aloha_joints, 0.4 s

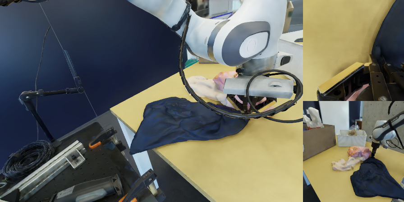R joints -14 58 1 -75 2 136 -39, 732 -155 17, 5 2 -100, -41 91 0, 8. Camera 297 -348 374, 40 78 -49, 81 -55 -22
[-0.236, 1.007, 0.020, -1.310, 0.037, 2.375, -0.678, 0.09]

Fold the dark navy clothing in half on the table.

[-0.256, 0.952, 0.038, -1.384, 0.050, 2.404, -0.705, 0.00]
